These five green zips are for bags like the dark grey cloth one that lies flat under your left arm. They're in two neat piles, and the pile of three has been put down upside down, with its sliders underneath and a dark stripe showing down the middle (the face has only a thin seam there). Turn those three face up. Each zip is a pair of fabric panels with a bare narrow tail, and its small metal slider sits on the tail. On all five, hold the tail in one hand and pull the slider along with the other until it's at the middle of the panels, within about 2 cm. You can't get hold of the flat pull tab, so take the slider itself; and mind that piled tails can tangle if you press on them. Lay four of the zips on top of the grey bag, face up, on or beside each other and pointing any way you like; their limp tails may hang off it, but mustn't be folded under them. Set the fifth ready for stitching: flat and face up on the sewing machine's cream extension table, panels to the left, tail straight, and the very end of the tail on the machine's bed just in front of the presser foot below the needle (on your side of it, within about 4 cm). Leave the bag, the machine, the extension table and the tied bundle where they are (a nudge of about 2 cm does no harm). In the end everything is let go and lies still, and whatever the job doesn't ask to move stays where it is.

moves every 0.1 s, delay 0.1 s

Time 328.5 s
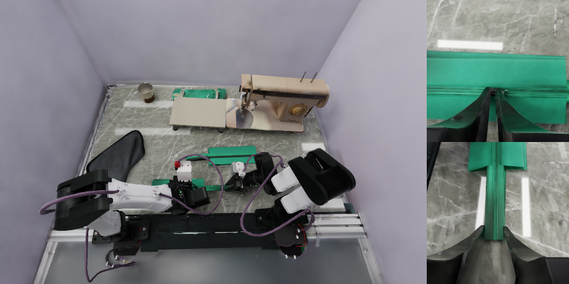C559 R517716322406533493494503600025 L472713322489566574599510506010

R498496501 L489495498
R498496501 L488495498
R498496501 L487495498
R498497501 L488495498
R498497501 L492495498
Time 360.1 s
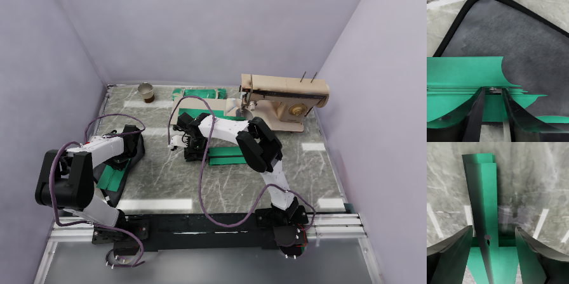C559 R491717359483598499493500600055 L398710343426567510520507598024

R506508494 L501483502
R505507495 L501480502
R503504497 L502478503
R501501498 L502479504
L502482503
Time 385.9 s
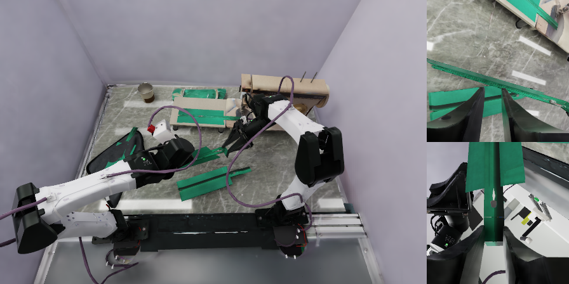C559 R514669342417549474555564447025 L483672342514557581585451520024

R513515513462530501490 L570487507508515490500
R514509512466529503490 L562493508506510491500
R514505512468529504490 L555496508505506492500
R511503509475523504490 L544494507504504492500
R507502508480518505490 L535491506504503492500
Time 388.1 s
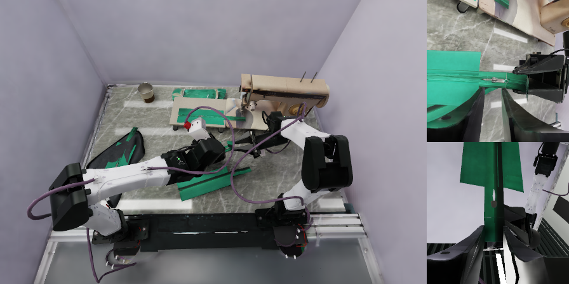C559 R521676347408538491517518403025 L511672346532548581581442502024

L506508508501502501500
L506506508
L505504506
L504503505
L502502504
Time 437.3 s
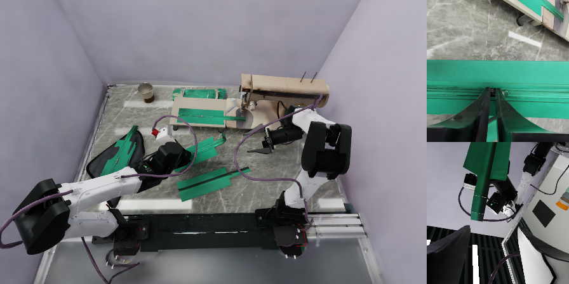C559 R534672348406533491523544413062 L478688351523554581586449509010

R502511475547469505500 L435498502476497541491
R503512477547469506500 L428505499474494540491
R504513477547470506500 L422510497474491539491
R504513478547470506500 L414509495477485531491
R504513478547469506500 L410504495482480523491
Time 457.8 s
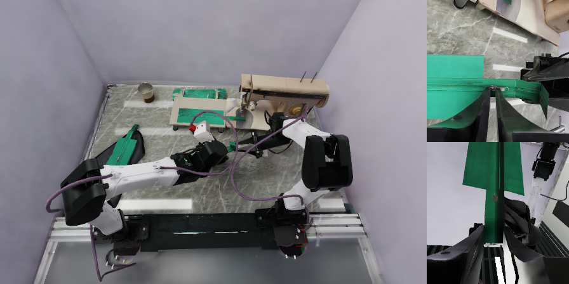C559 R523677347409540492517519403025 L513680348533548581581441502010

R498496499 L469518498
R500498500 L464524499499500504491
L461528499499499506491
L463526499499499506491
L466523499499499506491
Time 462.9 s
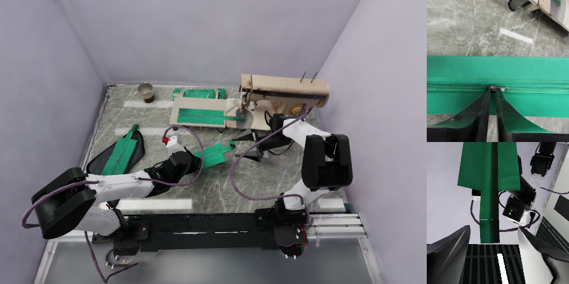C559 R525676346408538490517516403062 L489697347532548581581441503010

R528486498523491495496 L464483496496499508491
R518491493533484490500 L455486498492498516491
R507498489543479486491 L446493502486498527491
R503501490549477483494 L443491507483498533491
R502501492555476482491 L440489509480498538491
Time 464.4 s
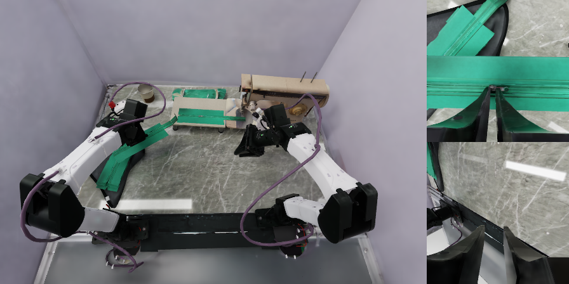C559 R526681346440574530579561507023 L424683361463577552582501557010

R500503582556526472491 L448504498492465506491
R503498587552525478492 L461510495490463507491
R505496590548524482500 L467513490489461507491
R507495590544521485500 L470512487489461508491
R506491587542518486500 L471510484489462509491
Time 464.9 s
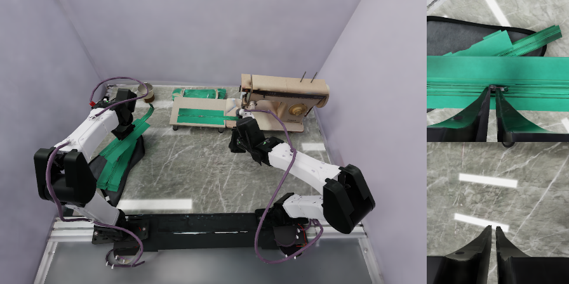C559 R523694364471567568595525516008 L409688366445579526552509585010

R503486584542516488500 L476504482491469508491
R501483580541514489500 L479499482492476508491
R501478567537512492493 L484495480493485507491
R501471556533511495493 L487492482494491507491
R501459542528509499500 L489491484494495506491
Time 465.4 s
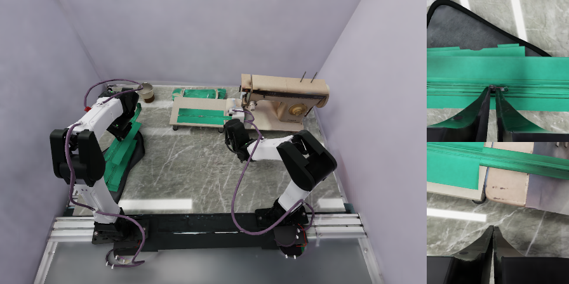C559 R524706386489550586599501513002 L404692366439579504524514596010

R501455532524509502500 L489491486494497506491
R501455525520508504500 L489492487494498506491
R501460521517508504500 L489492488494499505491
R501465519514507504500 L491493489494499505491
R501467517513507504500 L493495490495500503491
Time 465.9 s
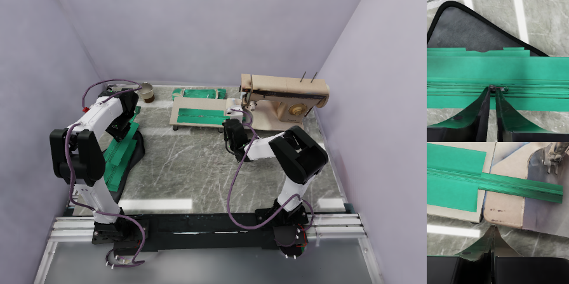C559 R524704392491540591599497511000 L403691364436577501520515597010

R501470515512506504500 L496498492496500502491
R501476511509505503500 L499500495497500501491
R501480509508504503500 L500501497
R501488505504502502500
R501496501
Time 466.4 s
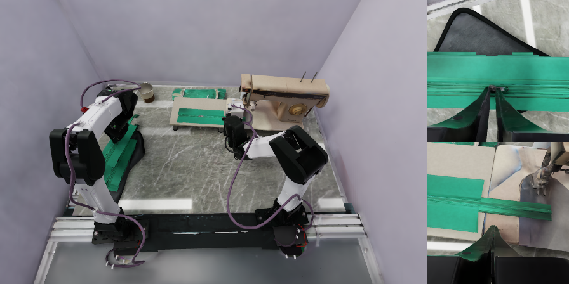C559 R524696396496530595600499505000 L401690362434575497519520596010

hold
hold
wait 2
R500501498
R500501498
R499501498
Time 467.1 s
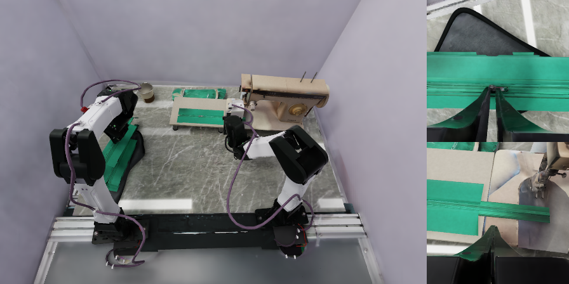C559 R524695396496529596600499504000 L401690362434575497519520596010

R499502498
R499503498
R500504498
R500504498
R500503498
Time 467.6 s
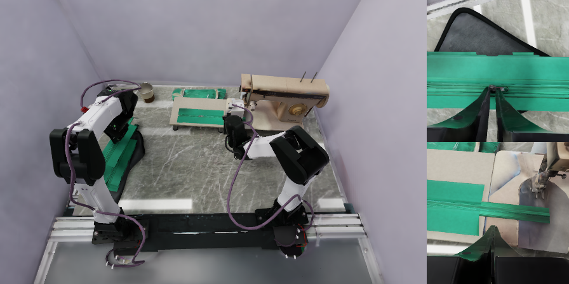C559 R524695396496529596600499505000 L401690362434575497519520596010

R500502499
R501502499
hold
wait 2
R500504500 L500505496501500499491
R501506501 L499510494503500499491
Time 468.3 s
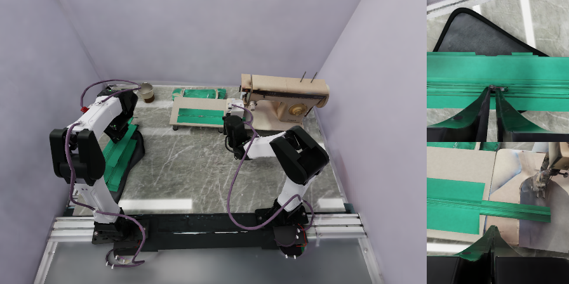C559 R524696396495529595600499505000 L401690362434575498519520596010

R501511503 L499521487506501498491
R501515505 L498528480510501497491
R500517505 L497524481513501497491
R501520505 L496518487516501497491
R502518505 L496512495513501497491
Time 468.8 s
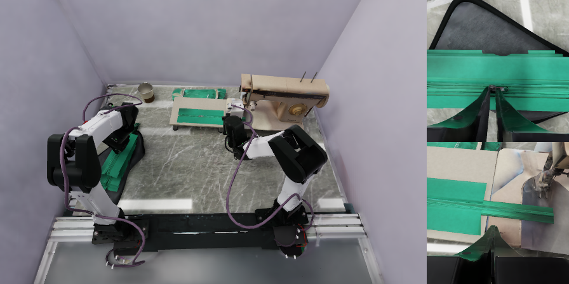C559 R523697396494529595600500506000 L400701355435576500519516597010

R502515505 L497511494509501498491
R502514505 L498507496506501498491
R502514505 L499505495504501498491
R502513506 L499500495503501498491
R502511508 L500499495502501498491
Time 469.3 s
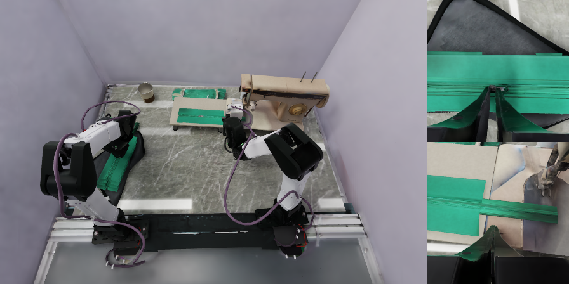C559 R523699397494529595600500506000 L400705353435576506519508598010

R502509509 L500498495501501498515
R502507510 L500499495501501498515
R500505512 L500498495501501498514
R500505513 L500498494
R499505514 L500491495
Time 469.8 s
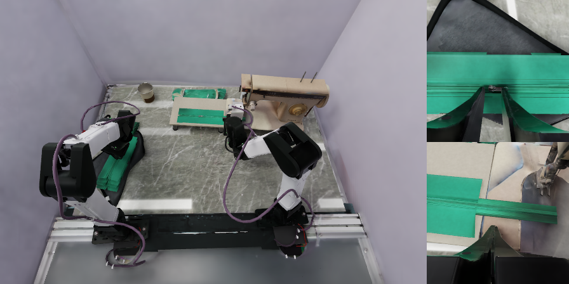C559 R524701398494530595600500506000 L399705353436576507519506598024

R499505514 L500485497
R499505512 L500473498
R499505511 L500461499
R499505510 L500459501
R499505509 L499456501499501500516
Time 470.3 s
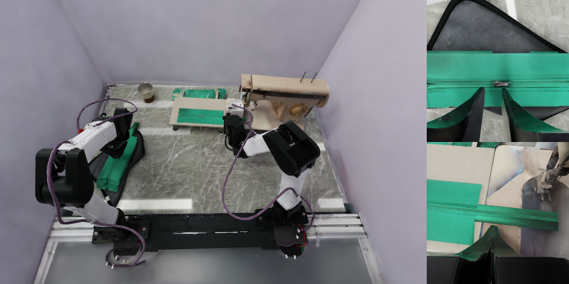C559 R524701400494530595600500506000 L400699352437577509519504598024

R499505509 L499462496497501500516
R499505508 L500465495496501500511
R500505508 L500469495
R500505506 L500472495
R501505503 L500478496
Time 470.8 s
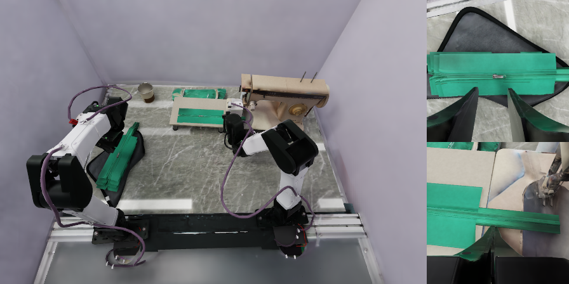C559 R524701402494529596600500506000 L399687353437577509520504598039

R501505500 L500481497499500500506
R501505499 L500483498499500500506
R501505498 L500482499500500500505
R501505498 L500481500
R501505498 L500482501
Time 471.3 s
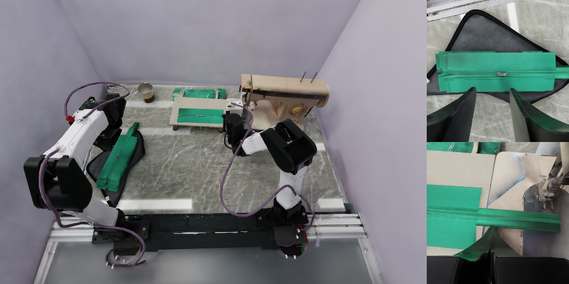C559 R523701403494528596600500506000 L399682352437577508520506598045

R501505498 L500483500
R501505498 L500486500
R501505498 L500489500
R501505498 L500491500
R501505498 L500491501
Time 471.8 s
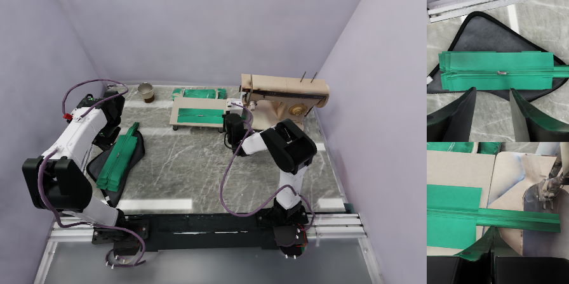C559 R523701403494528596600500506000 L399680352437577508520506598045

R501505498 L500491502
R501505498 L500491502
R501504498 L500492502
R501504498 L500496500
R501504498
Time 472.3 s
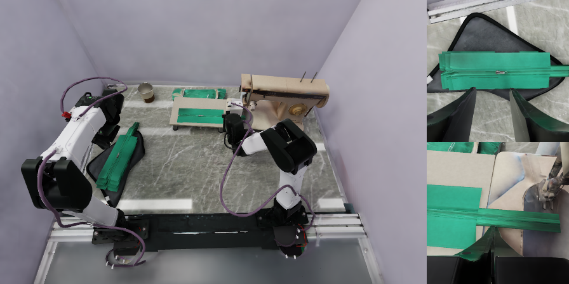C559 R523701403494528596600500506000 L399678352437577509520505598045

R501504498
R501504498
R501504498
R501504498
R501502496
R501500495
R501494490499500499514
R500488485499500499506
R501481479499500499512
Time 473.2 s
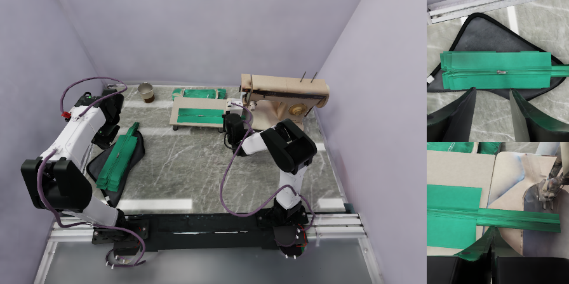C559 R524701403495528596600500506005 L399677352437577508520506598045

R501475475
R500467473501501501521
R498460474503502503515
R498453477506503504524
R499450479508503505514
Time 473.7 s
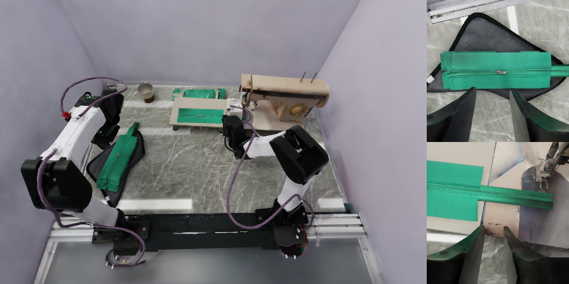C559 R524698394494536593600495508028 L399677352437577508520506598045

R500456483508504505515
R502463487507504506506
R502471493507504506505
R502475497507504506500
R501475499508503506500
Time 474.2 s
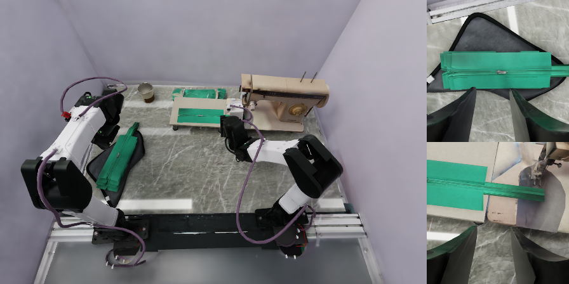C559 R524692388495536593600494508045 L399677352437577508520506598045

R499473500509503507500
R499472501509503507500
R498471501509503507500
R498472502509502507500
R498478503507502506500
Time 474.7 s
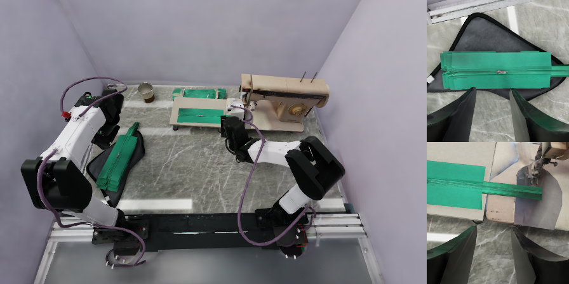C559 R524690387496535594600495506045 L399677352437577508520506598045

R499488503505501504500
R499497502
hold
R499502500
R499502500
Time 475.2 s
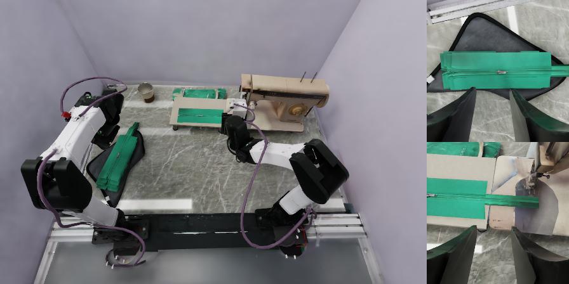C559 R524685388496528596600500504045 L399677352437577508520506598045

R499503500
R499503500
R499503500
R499503500
R499503500
R499503500
R499503500
R499503500
R499503500
R499502500
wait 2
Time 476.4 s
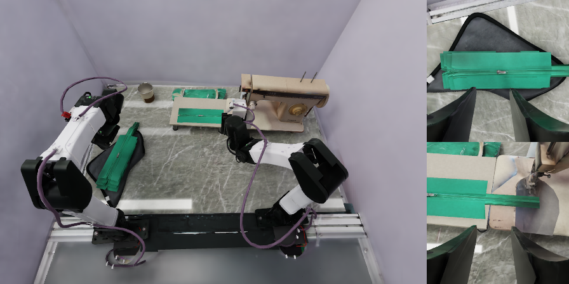C559 R524685388496529596600499504045 L399677352437577508520506598045

hold
hold
hold
hold
hold
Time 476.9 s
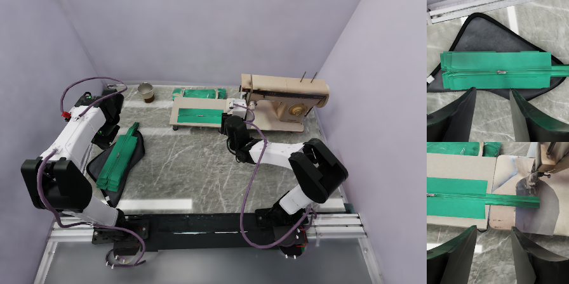C559 R524685388496529596600499504045 L399677352437577508520506598045

hold
hold
hold
hold
hold
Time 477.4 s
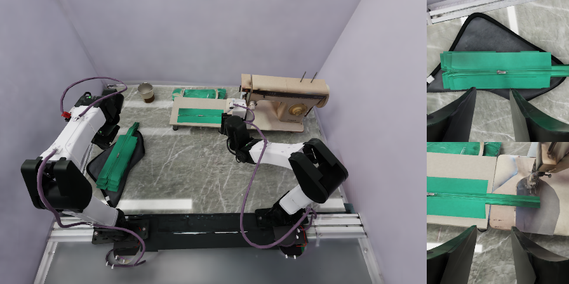C559 R524686388496529596600499505045 L399677352437577508520506598045

done
